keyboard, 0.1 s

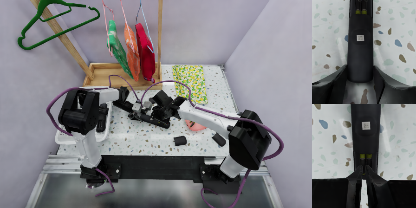R 34 650 234, -38 92 11, 31 1 95, 4. L -80 683 274, 85 44 -28, -30 -2 -95, 46. Camera 703, 0 88 47, 100 0 0

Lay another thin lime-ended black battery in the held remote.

R> a1 f2 x1 L> x46
